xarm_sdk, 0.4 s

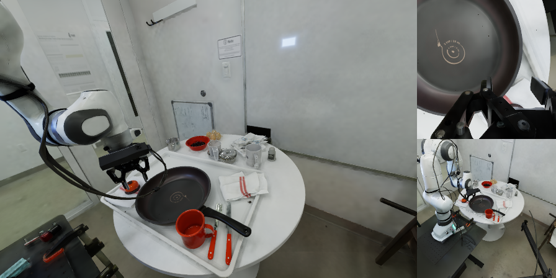R 398 67 146, 0 -2 -100, -91 42 -1, 61. Camera 208 -462 517, 70 56 -44, 56 -81 -14
arm.set_servo_cartesian([397.8, 66.6, 145.6, -179.6, -1.2, -114.6])
arm.set_gripper_position(585)

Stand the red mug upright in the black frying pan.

arm.set_servo_cartesian([375.0, -69.2, 147.6, -177.6, 0.1, -110.3])
arm.set_gripper_position(424)
